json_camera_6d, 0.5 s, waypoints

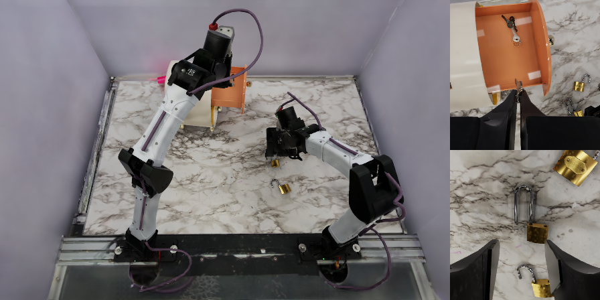R 184 11 1017, -22 6 97, 98 -2 22, 52. L -1 -225 846, 26 -41 88, 96 17 -21, 5. Camera 962, 0 -49 -87
{"right": {"position": [0.184, 0.011, 1.017], "rotation": [-0.037, -0.998, 0.053, 0.975, -0.025, 0.219], "gripper": 0.052}, "left": {"position": [-0.001, -0.225, 0.846], "rotation": [0.060, -0.899, -0.434, 0.963, 0.166, -0.211], "gripper": 0.005}}

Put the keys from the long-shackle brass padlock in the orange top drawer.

{"right": {"position": [0.192, 0.020, 1.016], "rotation": [-0.083, -0.994, 0.072, 0.996, -0.080, 0.046], "gripper": 0.052}, "left": {"position": [-0.001, -0.225, 0.846], "rotation": [0.060, -0.899, -0.434, 0.963, 0.166, -0.211], "gripper": 0.000}}
